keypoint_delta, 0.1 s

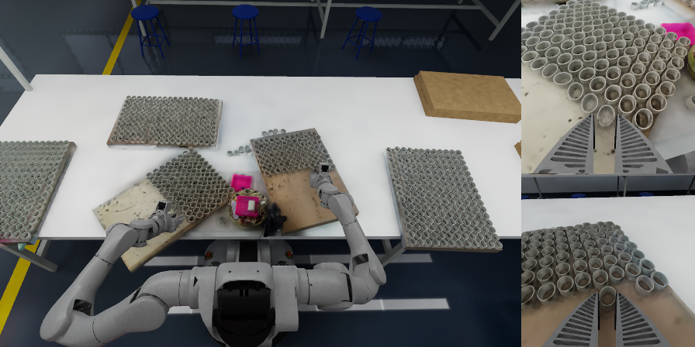R 317 1198 840, 4 62 79, 100 0 -6, 24. L -351 1204 577, 14 81 57, 97 0 -23, 33. Camera 1261, 2 82 57, 100 -2 0

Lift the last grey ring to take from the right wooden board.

R500497499504500499495500500 L499497497500501500500501500
